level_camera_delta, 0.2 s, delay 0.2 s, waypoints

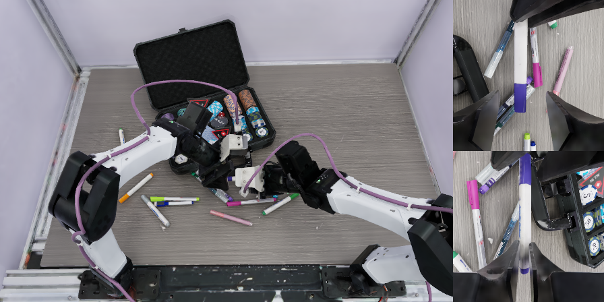R 54 852 409, -71 62 33, 0 -47 88, 12. L -26 855 415, 71 69 -12, 1 -19 -98, 50. Camera 951, -3 86 50, 100 3 0

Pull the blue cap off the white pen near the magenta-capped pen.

R499501498499500500488 L500504499498499501501
